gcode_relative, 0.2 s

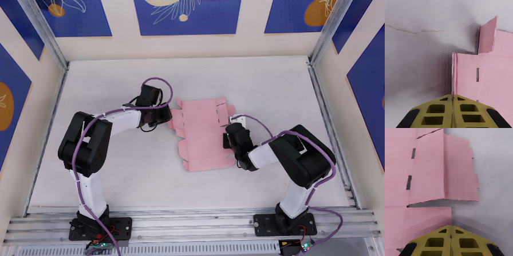R 360 -165 14, 81 4 -59, 5 -100 0, 0. L 424 93 41, 46 -38 -80, 8 -88 47, 1. Camera -178 -5 964, 51 0 -86, -2 -100 -1

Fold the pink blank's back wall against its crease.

T1 G91 G1 X5.4 Y0.6 Z-0.7
T2 G91 G1 X-0.1 Y-0.1 Z0.3 A0.0 B-0.1 C-0.1 S0.0
